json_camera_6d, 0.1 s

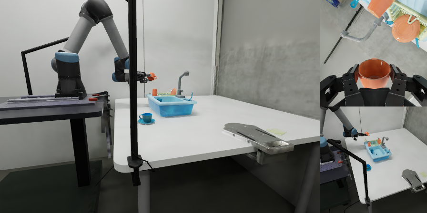R -84 -231 1228, 99 3 -11, 9 41 91, 53. Camera 290, 1 -97 -23
{"arm": {"position": [-0.084, -0.231, 1.228], "rotation": [-0.077, 0.912, -0.402, 0.088, 0.408, 0.909], "gripper": 0.053}}

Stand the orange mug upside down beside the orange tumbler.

{"arm": {"position": [-0.083, -0.220, 1.231], "rotation": [-0.020, 0.991, 0.130, 0.115, -0.127, 0.985], "gripper": 0.014}}
